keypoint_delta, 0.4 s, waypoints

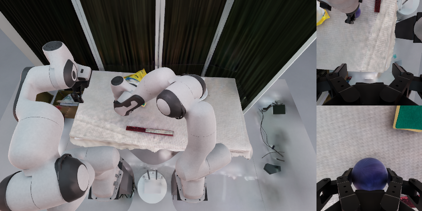R -209 1114 595, 0 100 0, 97 0 -26, 58. L -381 811 524, 1 100 0, -1 0 -100, 85. Camera 1165, 1 87 49, 100 -1 0

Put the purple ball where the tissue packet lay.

R498514501538499489461499510 L500500500
